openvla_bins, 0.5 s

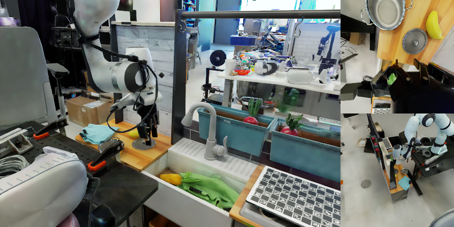R -72 99 879, 10 91 40, 31 -41 86, 55. Camera 497, 0 -92 -40

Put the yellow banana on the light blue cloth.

102 107 157 127 84 117 163
